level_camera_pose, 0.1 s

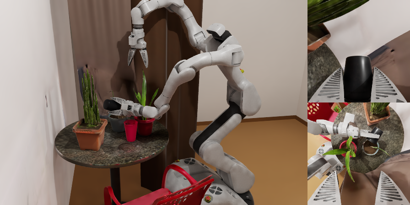R -106 441 1935, -2 100 1, -92 -2 40, 119. L -283 687 1826, -86 4 51, 20 -89 41, 85. Camera 895, 0 34 94, 100 0 0
R474610734498600501408498540119 L429672707414504551520411541085

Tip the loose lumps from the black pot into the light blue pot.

L429669698411506546509405530078
